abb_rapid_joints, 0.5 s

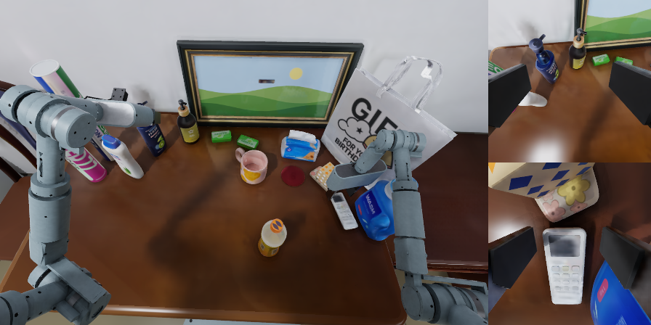R joints 155 -87 -85 -69 0 105 -18, 622 -341 35, 0 1 -100, 21 -98 0, 72. L joints -141 -97 121 -123 13 108 -20, 695 275 336, 66 -5 -75, -8 -100 0, 88. Base. Head 0 57. Camera 262 0 785, 54 0 -84, 1 -100 1
T_ROB_R: MoveAbsJ [154.8,-87.0,-85.0,-68.8,-0.2,104.9,-17.7], vmax, fine, tool0;
T_ROB_R: g_MoveTo 71.8;
T_ROB_L: MoveAbsJ [-141.5,-96.8,121.3,-122.6,13.2,107.8,-20.3], vmax, fine, tool0;
T_ROB_L: g_MoveTo 87.6;
Set_base [0.0,0.0,0.0];
Set_head [0.0,57.3];

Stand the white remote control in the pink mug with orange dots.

T_ROB_R: MoveAbsJ [154.1,-87.1,-85.0,-67.2,-0.2,102.7,-17.8], vmax, fine, tool0;
T_ROB_R: g_MoveTo 66.0;
Set_base [-0.1,0.0,0.0];
Set_head [0.0,57.1];
